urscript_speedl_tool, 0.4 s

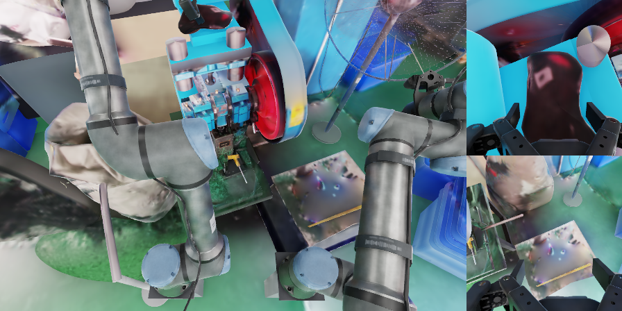R 483 575 483, 2 87 48, 100 -1 -2, 88. L -92 387 767, 37 87 32, 9 31 -95, 88. Camera 1055, 1 84 54, 100 -1 0

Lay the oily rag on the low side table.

speedl(in_tool([0.000, 0.000, 0.000, 0.00, 0.00, 0.00]), a=5) # right
rq_move(0) # right
speedl(in_tool([-0.010, 0.003, 0.043, -0.07, 0.02, 0.00]), a=5) # left
rq_move(0) # left
